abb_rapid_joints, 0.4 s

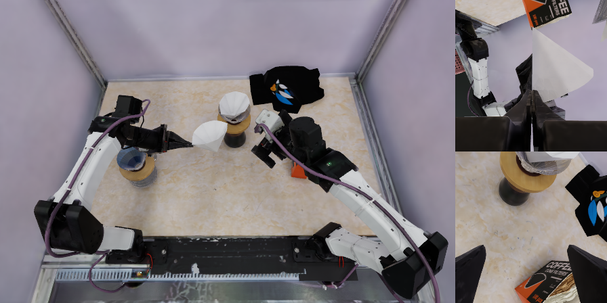R joints 34 58 55 -24 -3 -26, 282 -130 243, 70 53 -47, 70 -62 35, 91. L joints -9 79 72 -61 48 -94, 259 113 256, 12 -78 -62, 94 -10 32, 0. Camera -157 -31 955, 49 3 -87, 0 -100 -4
T_ROB_R: MoveAbsJ [33.9,57.7,54.8,-24.4,-2.7,-26.1], vmax, fine, tool0;
T_ROB_R: g_MoveTo 90.6;
T_ROB_L: MoveAbsJ [-8.5,79.0,72.5,-61.3,48.4,-93.9], vmax, fine, tool0;
T_ROB_L: g_MoveTo 0.0;

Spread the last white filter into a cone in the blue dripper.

T_ROB_R: MoveAbsJ [34.2,57.4,54.9,-26.1,-2.0,-26.2], vmax, fine, tool0;
T_ROB_R: g_MoveTo 91.0;
T_ROB_L: MoveAbsJ [3.7,67.4,69.6,-67.7,46.5,-96.8], vmax, fine, tool0;
